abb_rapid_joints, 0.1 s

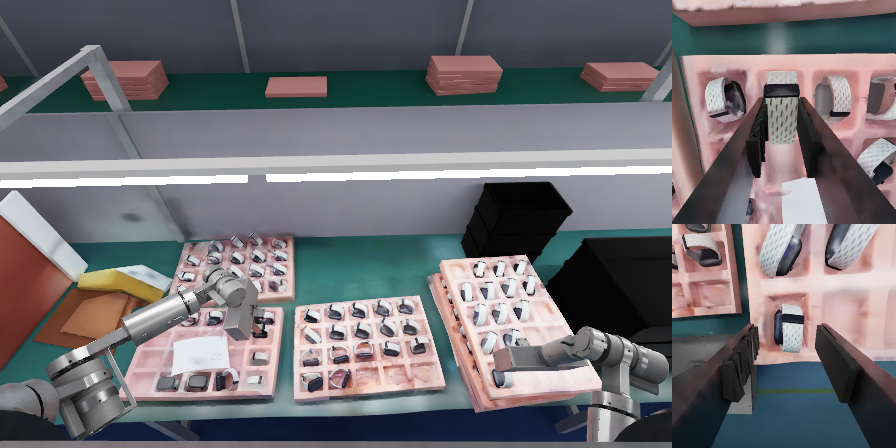R joints 87 -98 -52 -113 -6 92 -25, 365 -455 248, 21 1 -98, 2 -100 0, 42. L joints 58 78 -45 -52 -36 69 47, 535 262 122, 0 -21 -98, -100 -1 0, 19. Torso joints 340. Base. Camera 60 2 1116, 69 0 -73, 0 -100 0
T_ROB_R: MoveAbsJ [86.8,-97.6,-52.2,-113.1,-6.0,92.2,-24.6], vmax, fine, tool0;
T_ROB_R: g_MoveTo 42.1;
T_ROB_L: MoveAbsJ [57.7,78.2,-44.9,-52.0,-35.6,68.9,47.5], vmax, fine, tool0;
T_ROB_L: g_MoveTo 18.8;
Set_torso [340.0];
Set_base [0.0,0.0,0.0];

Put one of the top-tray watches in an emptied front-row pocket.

T_ROB_R: g_MoveTo 42.4;
T_ROB_L: g_MoveTo 13.3;
